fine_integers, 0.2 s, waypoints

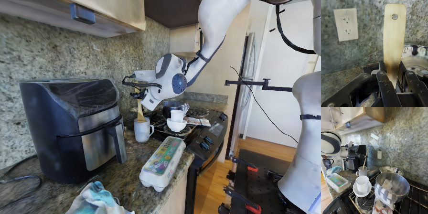R 719 -14 248, 89 -34 -29, -35 -94 2, 23. Camera 218 524 385, 53 -81 -26, -84 -55 1
71863,-1395,24767,23191,-4020,17135,2282

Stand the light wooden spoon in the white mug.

73286,-1519,21015,23880,-4089,16502,0
